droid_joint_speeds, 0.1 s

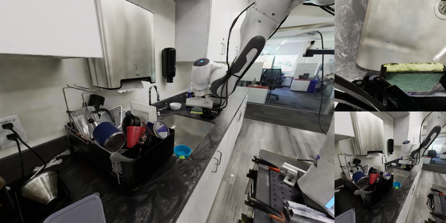R joints -7 14 -9 -131 -52 155 99, 558 -197 145, 19 -44 -88, 94 35 3, 75. Camera 247 570 441, 54 -77 -34, -82 -58 0

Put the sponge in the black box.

[-0.46, 0.66, -0.12, 0.93, 0.70, -0.24, -0.42, 0.60]
